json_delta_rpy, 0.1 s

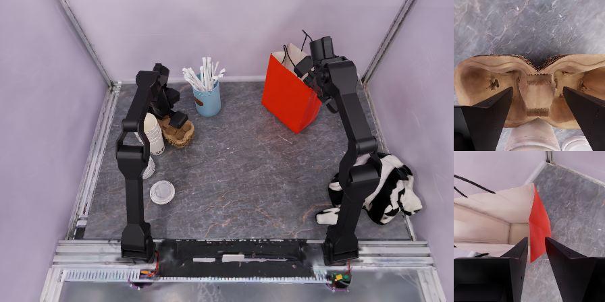R 475 -263 265, 56 -16 -81, -68 -65 -34, 23. L 474 270 85, 5 -1 -100, -52 -85 -2, 68. Camera -150 0 971, 49 4 -87, 1 -100 -4

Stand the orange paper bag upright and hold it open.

{"right": {"position": {"x": -2.3, "y": -1.5, "z": -0.1}, "rotation": {"roll": -0.5, "pitch": 0.6, "yaw": 0.0}, "grip": 0.15}, "left": {"position": {"x": -0.4, "y": 0.5, "z": -2.4}}}
